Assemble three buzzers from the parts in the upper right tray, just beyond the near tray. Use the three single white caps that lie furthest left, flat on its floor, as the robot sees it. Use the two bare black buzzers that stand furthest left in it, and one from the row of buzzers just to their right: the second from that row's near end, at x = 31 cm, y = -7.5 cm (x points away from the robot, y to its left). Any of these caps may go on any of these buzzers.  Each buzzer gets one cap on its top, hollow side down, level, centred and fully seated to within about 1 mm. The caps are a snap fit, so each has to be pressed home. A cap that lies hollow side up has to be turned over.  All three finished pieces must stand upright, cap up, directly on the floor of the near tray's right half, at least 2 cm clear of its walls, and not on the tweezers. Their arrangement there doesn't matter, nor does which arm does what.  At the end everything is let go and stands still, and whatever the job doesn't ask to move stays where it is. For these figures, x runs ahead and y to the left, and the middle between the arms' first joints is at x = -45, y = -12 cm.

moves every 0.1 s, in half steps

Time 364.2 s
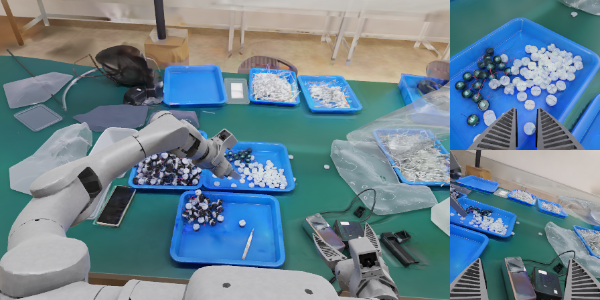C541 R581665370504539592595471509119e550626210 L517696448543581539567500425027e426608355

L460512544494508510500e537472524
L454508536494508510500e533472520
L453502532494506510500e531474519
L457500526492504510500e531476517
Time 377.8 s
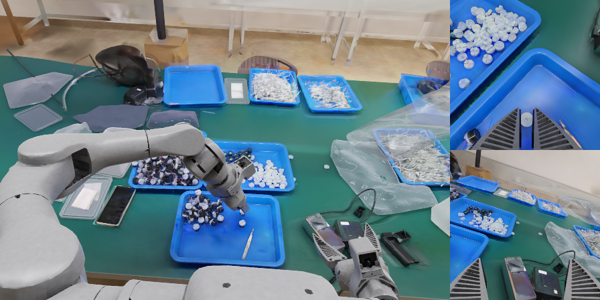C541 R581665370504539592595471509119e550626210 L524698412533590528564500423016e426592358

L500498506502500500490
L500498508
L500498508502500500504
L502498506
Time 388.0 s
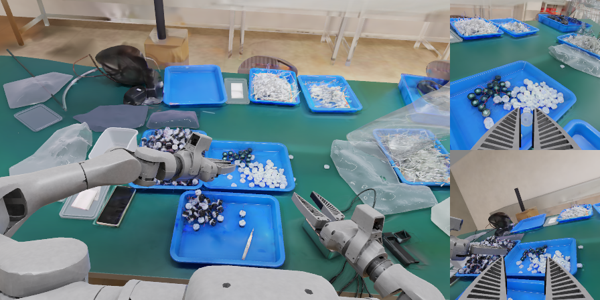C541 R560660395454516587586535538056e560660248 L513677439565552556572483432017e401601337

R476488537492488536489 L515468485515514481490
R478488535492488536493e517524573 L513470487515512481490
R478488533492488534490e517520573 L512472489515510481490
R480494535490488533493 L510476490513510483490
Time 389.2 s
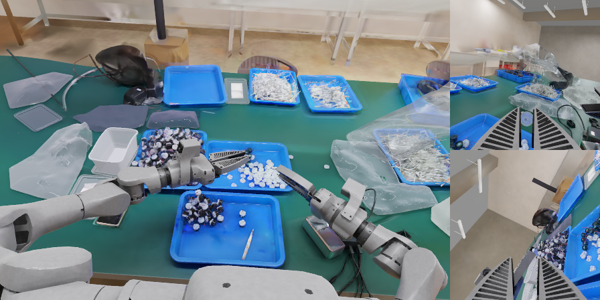C541 R547655412428495569525591533036e569665291 L522660432589508545545485412017e404613335

R485496527479486527500 L516474489513510485490
R485500525479486527500 L516476489511510485490
R487500527477486525500 L516476489511510485490
R485498527477484525500e550484540 L514474493511510485490
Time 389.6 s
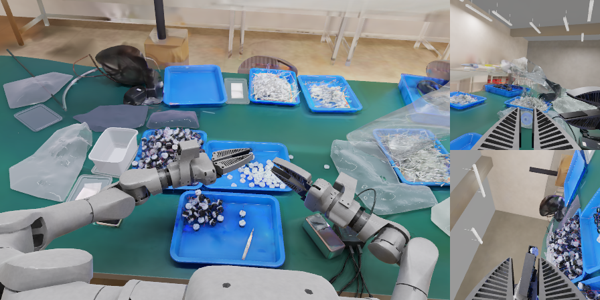C541 R543653417423490563505597522036e577664298 L524655429592497539538488408017e408618337

R487500525477484525500 L514474493511508485490
R493500528475486523500 L514474495509508486490
R493498516487490513500 L508486498506504492490
R497500516488492509500 L506486500506502492490
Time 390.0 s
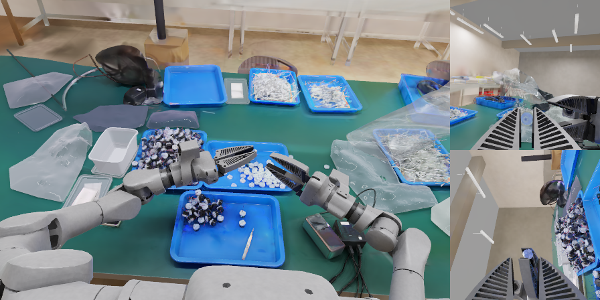C541 R540653421418486556487599506036e584660306 L526651428594486532531492405017e414623340

R491496514485490515500e537484518 L506484496506504492490
R493498514487490513500e539482518 L508486496506504492490
R509502516492498506500 L504490500504502494490
R505494514494498506500 L502494502
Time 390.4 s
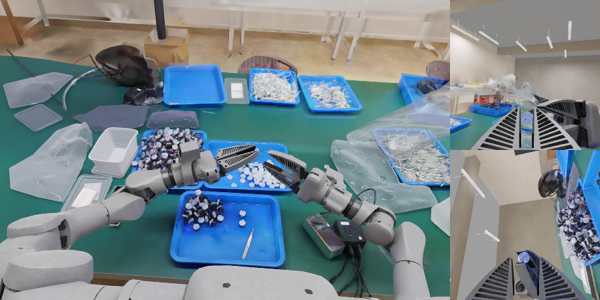C541 R539653423417484553479598497036e589657309 L528650427594482529529494404017e417625341

R496496510492494508500e525488511 L500496502
R494496508490494508500e531484513 L498496502
R509496516490498506500 L498496502
R501500512492496506500 L498496502
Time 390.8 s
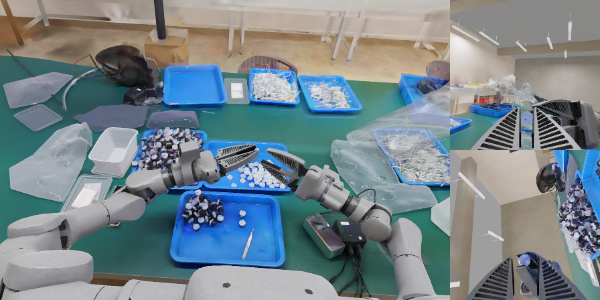C541 R537653425416482551474596490036e592656311 L527649427594482530529494404017e417625341

R498496508494496506500
R500492504e520490507
Re520492499
R508496506
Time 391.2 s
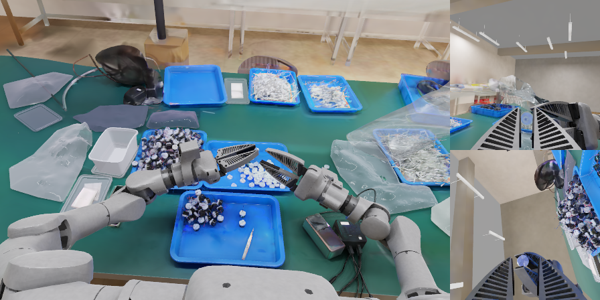C541 R537653425415482550472595487036e594654313 L527649427594481530529493405017e417625341

R502494504
R500494504
hold
hold
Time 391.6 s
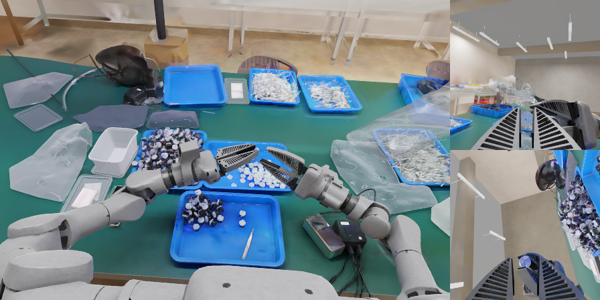C541 R537652426415481550471595487036e594654313 L527649427594481530529493405017e417625341

hold
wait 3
R492500504
R484498507
R482496507
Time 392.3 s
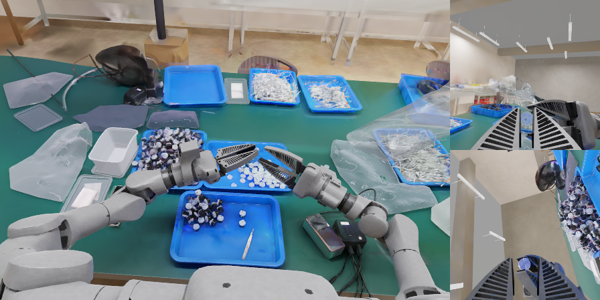C541 R536652427415481550471595487036e594654313 L527649427594481530529493405017e417625341

R488494505e520494497
R490494502500498500493e526492497
R500494508502500498493
R494492508
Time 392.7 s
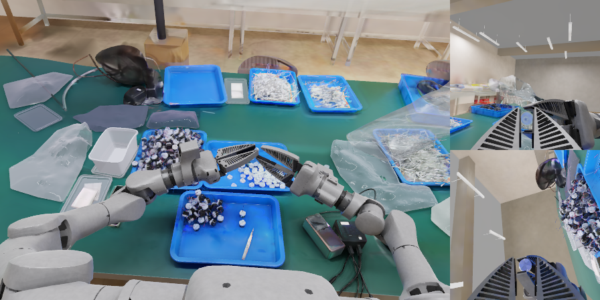C541 R534651428415481549471595487028e597653313 L527649427594481530529493405017e417625341

R490498506
R492500502e516496495
R494502500e520494493
R502492506
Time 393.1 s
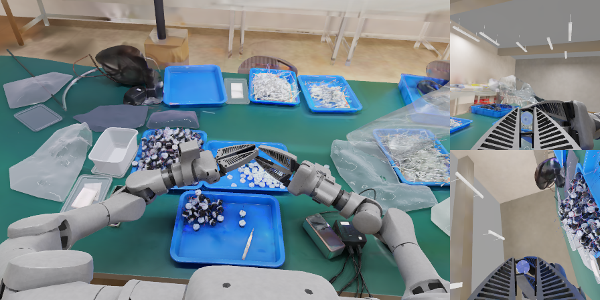C541 R532652428415482549472595487028e598652313 L527649427594481530529493405017e417625341

R498494504500500500482
R498496500500500502482
R498498500500500500493
R498500500500500500494e512496495
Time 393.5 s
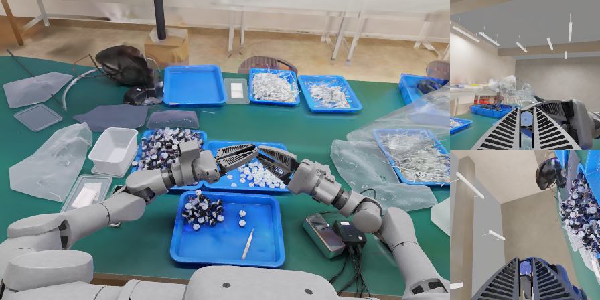C541 R532651429415481549471595487017e599652313 L527649427594481530529493405017e417625341

R498500500500500500494e512496495
hold
hold
hold
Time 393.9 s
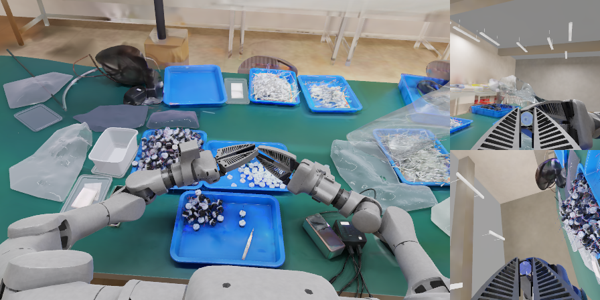C541 R532651429415481549472595487017e600652313 L527649427594481530529493405017e417625341

hold
hold
hold
hold
L500500500500500500514
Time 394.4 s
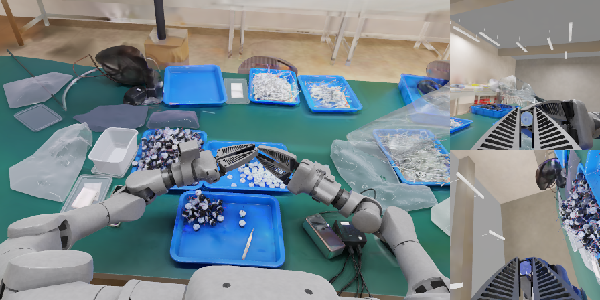C541 R532651429415481549472595487017e600652313 L527649427594481530529493405018e417625341

L500500500500500500513
L498498500500500500510
L496498498
R496510508503502484490e526490493 L486496499
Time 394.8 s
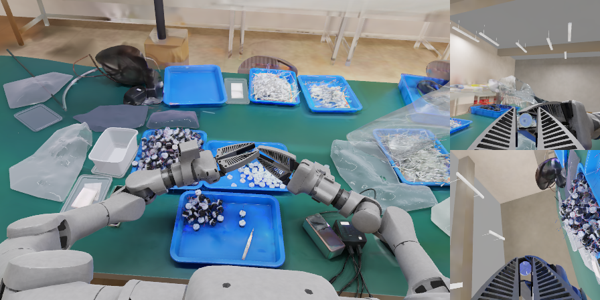C541 R531652429415483549473596487017e601651313 L527649427594481529529494404028e416625340

R491522516506502468490e538484490 L480496497
R491526526508504460504 L468494494
R485534531508504460500 L461492490
R480538535506502460490 L457492490
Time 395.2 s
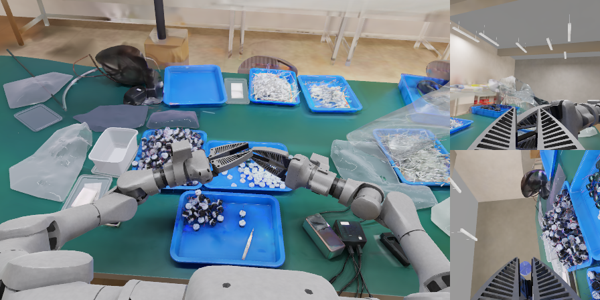C541 R528658434414504551500600492017e606649312 L521647425594481529529494404028e412623338

R478540539506502460490 L455492488
R482532537508504462504 L455492488
R484528533508504462500 L457490488
R483528529508502460490 L457490488
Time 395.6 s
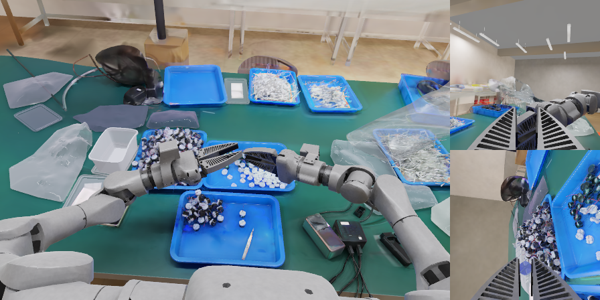C541 R524666440419526553528596496017e605647316 L513646422594481529529493404028e407620335

R483526531508502460490 L455490488
R483524531508502462504 L455490490
R483522531508502462500 L457490490
R484520533510502461490 L457490488
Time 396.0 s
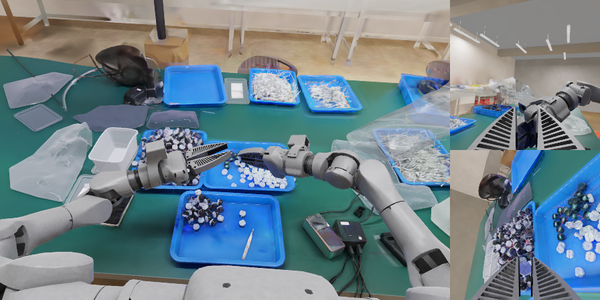C541 R520673446430545556554584500017e603645321 L505644419594481529529493404028e403618331

R482518535510502461490e465500530 L457492488
R482520533508504462504e459500532 L457492488
R477520529508502464500 L457490488
R480520533508502464490 L455490488
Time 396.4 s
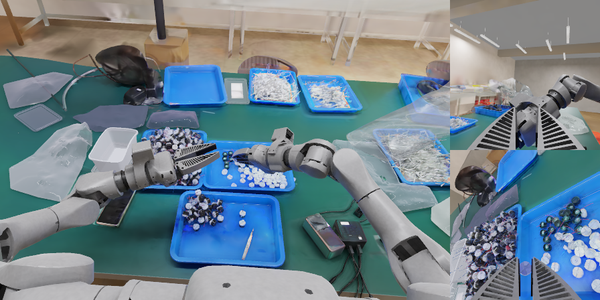C541 R517680451446560559576565503017e596644327 L498642417594481529529493404028e399615328

R482522539508504462490 L455490488
R482524539508504462504 L457490488
R484522535508502462500 L457490488
R486522533508504462490 L457490488
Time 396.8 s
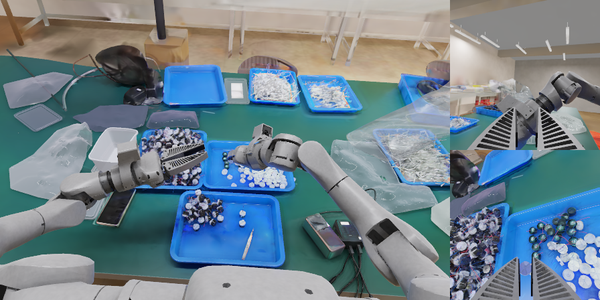C541 R513687457466570563591541504017e586642334 L490640414594481529529493404028e396612325

R487522531510504463490 L457490488
R487522525508502466504 L459492488
R493520520507502470500 L465492490
R495510518505502476490 L474494493
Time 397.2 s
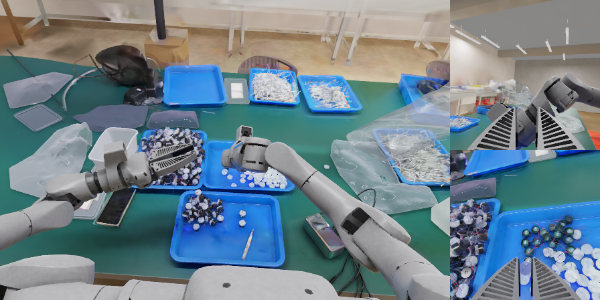C541 R511693461484572567598518505017e576640338 L483639411594481529529493404028e394609322

R497510514505504482490e456496506 L484496499
R497510512503502486504e462498502 L492498500
R496516502501502488500 L494498502
R500512504501502488500 L494498502
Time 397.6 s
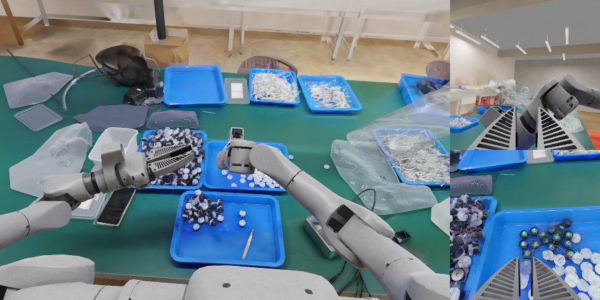C541 R510696462492572569600508504017e569639339 L482639411594481529529493404028e394609322

R500508506502500490490 L496498504
R502504508502502492490 L496498504
R502506508502502492504 L496498502
R502506508504502492500
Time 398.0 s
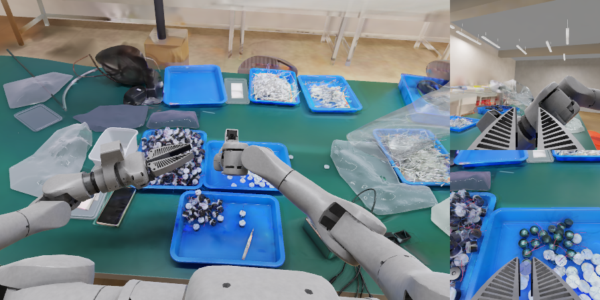C541 R509698463496572570600502504017e566638340 L481638411594481530529493405028e394609322

R504502506502502494500
R504500504500500496490
R504498504
R504500502500500498504
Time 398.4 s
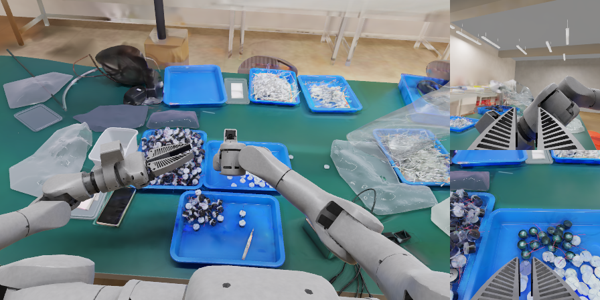C541 R510698464497572570600500503017e564638340 L481638411594481530529493405028e394609322

Re494506494
hold
R500508496500500500490
hold
